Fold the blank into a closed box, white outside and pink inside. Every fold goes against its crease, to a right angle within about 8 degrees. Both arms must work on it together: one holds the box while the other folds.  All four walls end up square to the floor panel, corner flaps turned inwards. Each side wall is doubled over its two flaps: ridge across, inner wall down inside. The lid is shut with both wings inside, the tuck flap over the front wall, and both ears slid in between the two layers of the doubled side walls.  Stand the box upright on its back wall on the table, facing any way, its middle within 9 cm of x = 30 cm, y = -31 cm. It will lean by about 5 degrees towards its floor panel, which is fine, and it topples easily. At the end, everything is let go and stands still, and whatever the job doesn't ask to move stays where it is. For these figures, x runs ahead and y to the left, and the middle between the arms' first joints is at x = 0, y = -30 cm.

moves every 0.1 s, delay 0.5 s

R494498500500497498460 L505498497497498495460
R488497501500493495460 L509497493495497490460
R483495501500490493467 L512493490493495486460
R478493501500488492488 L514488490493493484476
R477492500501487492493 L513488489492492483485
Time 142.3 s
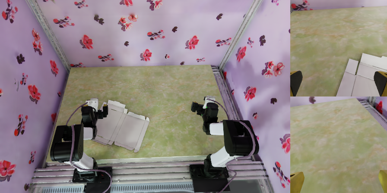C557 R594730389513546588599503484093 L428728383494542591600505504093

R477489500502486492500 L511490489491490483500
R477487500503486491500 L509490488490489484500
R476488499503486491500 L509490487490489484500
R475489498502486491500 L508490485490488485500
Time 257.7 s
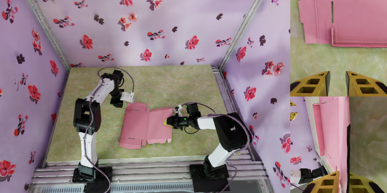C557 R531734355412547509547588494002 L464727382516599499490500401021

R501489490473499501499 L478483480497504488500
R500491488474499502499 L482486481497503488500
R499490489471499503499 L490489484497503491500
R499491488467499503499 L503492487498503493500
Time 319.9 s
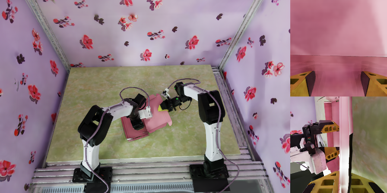C557 R522729374414541469539591514002 L494746360517598507533501406059

L500498497
L500496496499501502500
L501494495499501503500
L501492495499501504500
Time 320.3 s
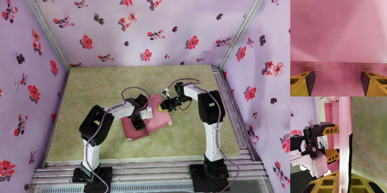C557 R522729374414541469539591514002 L495746360516598506534500406059

L501492496
L501493498
L501493498
L502493499503499499500
L502493498503499499500
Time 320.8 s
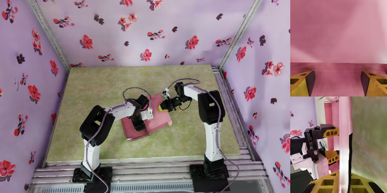C557 R522729374414541469539591514002 L495746357514599503532498405060

L501493497503499499500
L499493498503499499500
L498493500503499499500
L496493502503499499500
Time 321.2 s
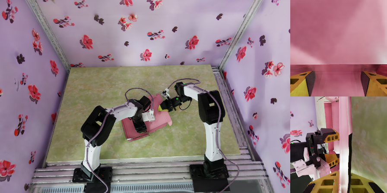C557 R522728374414541469539591514002 L497745355512599501532497405060

L496493502503499499500
L496493502503500499500
L496493502503500499500
L497493501503500499500
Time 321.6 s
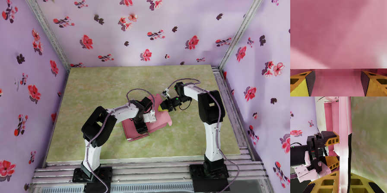C557 R522728374414541469539591514002 L498746354512599501532498405060

L498493502503500499500
L500493504503500498500
L502494505503500498500
L502496505
L502498504
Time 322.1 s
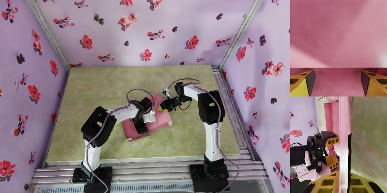C557 R522728374414541469539591514002 L497746353512599501532498405060

L501500503
L502500502
L502500501
hold
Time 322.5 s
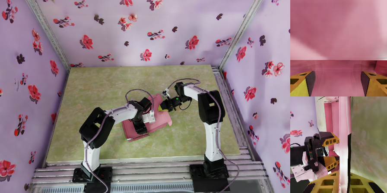C557 R522728374414541469539591514002 L497744353512599503532499405060

hold
hold
hold
hold
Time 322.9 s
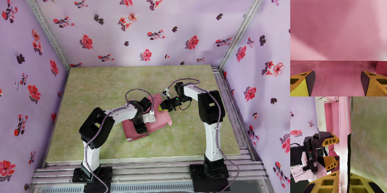C557 R522728374414541469539591514002 L497744353513599504532499405060

hold
L500500498
hold
L495499503
L491498508
L488498511
L485497515
L484485512
L484472508
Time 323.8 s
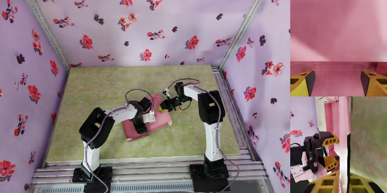C557 R522728374414541469539591514002 L497744353513599504532499405060

L484461505500502498500
L484454504501502498500
L477463499500502498500
L470475491498502498500
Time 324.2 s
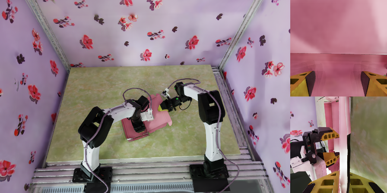C557 R522728374414541469539591514002 L493744357512599505534500406060

L464486485496503499500
L461494479495503499500
L465502478494504499500
L472505480495504497500
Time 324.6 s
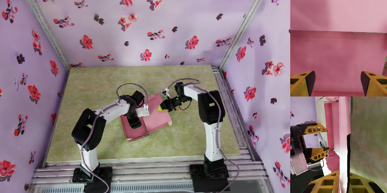C557 R522728374414541469539591514002 L487733359514599509534504406060

L479506484496504497500
L489505488496504497500
L493503492498504496500
L494503494498503495500
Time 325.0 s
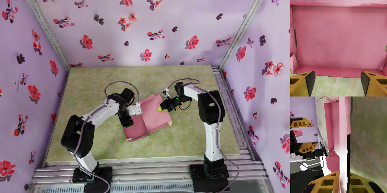C557 R522728374414541469539591514002 L475728357514598511535505407060

L493503493498503495500
L495502495498502495500
L497502496499503496500
L497502496499503496500
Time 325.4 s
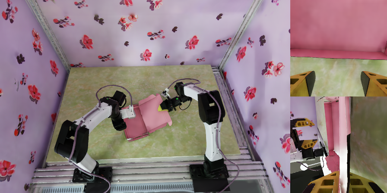C557 R522728374414541469539591514002 L468730353514599508534503406060

L496502496499502496500
L498501497499502495500
L501501498499502495500
L504500498498502496500
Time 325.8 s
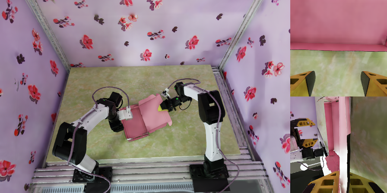C557 R522728374414541469539591514002 L464731351515599508534502406060

L505500498498502496500
L505500498498502496500
L505500498498502496500
L504500499498501497500
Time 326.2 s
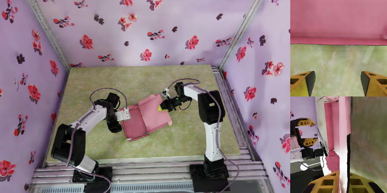C557 R522728374414541469539591514002 L462731351515599508534503406060

L502501499
hold
hold
hold
